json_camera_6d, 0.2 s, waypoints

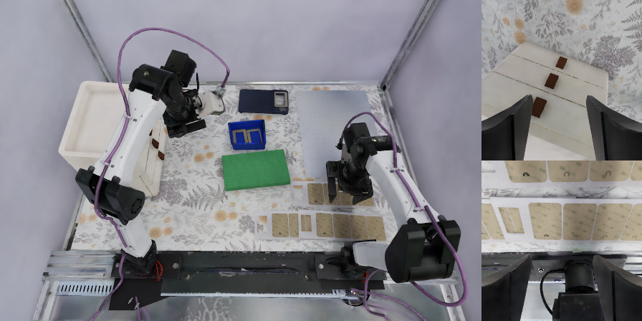R 302 112 891, -1 44 90, 100 5 -2, 67. L -175 -101 852, 13 20 97, 26 94 -23, 57. Camera 951, -1 -51 -86
{"right": {"position": [0.302, 0.112, 0.891], "rotation": [0.055, -0.897, 0.439, 0.998, 0.052, -0.018], "gripper": 0.067}, "left": {"position": [-0.175, -0.101, 0.852], "rotation": [0.958, -0.279, -0.071, 0.257, 0.938, -0.232], "gripper": 0.057}}

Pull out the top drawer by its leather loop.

{"right": {"position": [0.304, 0.113, 0.891], "rotation": [0.064, -0.895, 0.442, 0.998, 0.052, -0.039], "gripper": 0.066}, "left": {"position": [-0.208, -0.106, 0.872], "rotation": [0.992, -0.081, 0.099, 0.099, 0.975, -0.199], "gripper": 0.050}}
